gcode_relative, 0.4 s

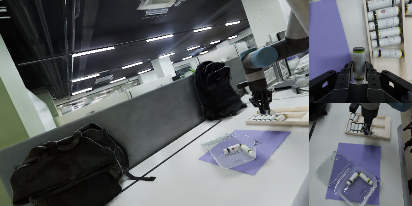R 453 -231 100, 2 5 -100, -25 -97 -6, 22. Camera 65 562 384, 86 -50 -7, -49 -79 -37

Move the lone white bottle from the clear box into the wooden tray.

G91 G1 X-12.7 Y-106.0 Z-9.1 A-2.0 B0.6 C6.2 S0.2
